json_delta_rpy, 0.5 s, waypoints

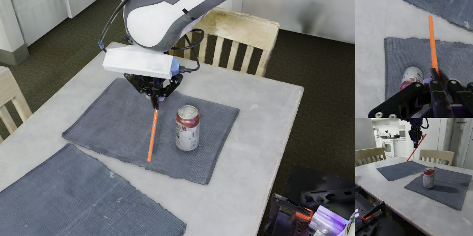R 506 -99 237, -5 -2 -100, 99 11 -5, 7. Camera 190 504 798, 30 -68 -67, -92 -40 0

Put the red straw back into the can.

{"arm": {"position": {"x": -26.1, "y": -90.8, "z": 52.1}, "rotation": {"roll": -32.9, "pitch": -5.4, "yaw": -2.8}, "grip": 0.00}}
